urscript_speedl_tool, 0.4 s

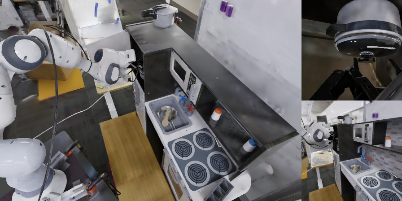R -34 643 873, 64 54 54, -64 0 76, 52. Camera 816, 0 75 66, 100 0 0

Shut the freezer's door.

speedl(in_tool([-0.034, 0.039, -0.213, -0.25, 0.44, -0.09]), a=5)
rq_move(142)
